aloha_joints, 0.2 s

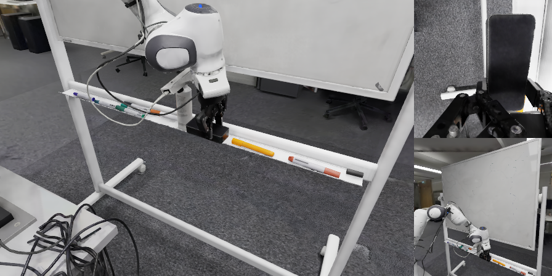R joints -28 28 -9 -117 23 152 38, 511 -373 62, 18 -1 -98, 98 -6 19, 53. Camera -91 -676 479, 73 40 -55, 48 -88 0
[-0.481, 0.483, -0.157, -2.051, 0.404, 2.651, 0.668, 0.61]

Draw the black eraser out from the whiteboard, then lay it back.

[-0.506, 0.353, -0.165, -2.221, 0.412, 2.685, 0.609, 0.14]
